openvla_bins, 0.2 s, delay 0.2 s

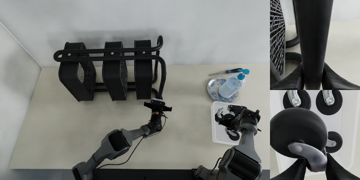R 527 205 896, 19 42 89, 96 10 -25, 28. L 151 53 1034, 22 -65 73, 97 19 -12, 22. Camera 1034, -4 -45 -89

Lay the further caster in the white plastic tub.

130 131 130 122 123 128 0 128 128 128 128 128 128 0
